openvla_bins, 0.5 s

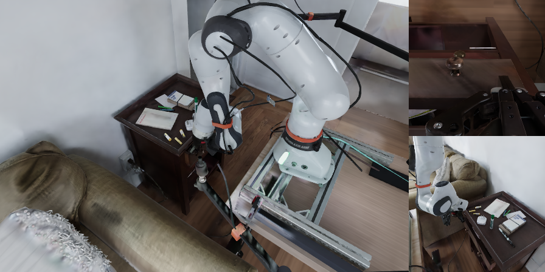R -40 81 1139, -18 59 78, -58 58 -58, 0. Camera 1090, 0 -69 -73

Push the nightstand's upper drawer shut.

128 128 128 127 128 128 0
